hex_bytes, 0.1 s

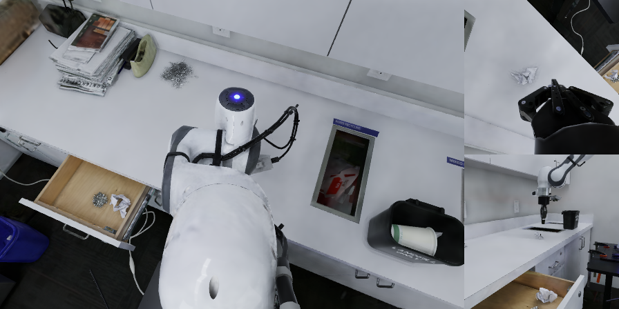R -9 743 321, -3 100 1, -96 -3 -28, 0. Camera 867, 0 90 43, 100 1 0

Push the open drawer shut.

7D688A81D801803844FFF
